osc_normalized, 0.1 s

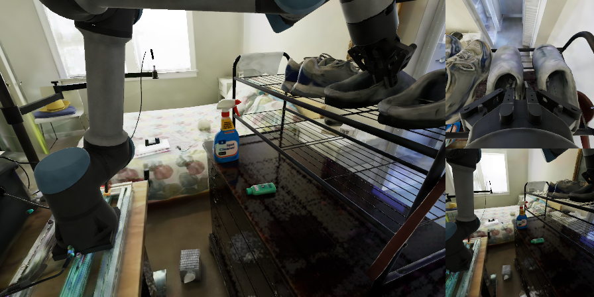R 731 -161 387, 57 3 -82, 4 -100 -1, 17. Camera 268 -540 473, 22 87 -45, 97 -26 -3

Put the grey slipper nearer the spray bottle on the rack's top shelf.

[0.000, 0.000, 0.000, 0.000, 0.000, 0.000, 1.00]
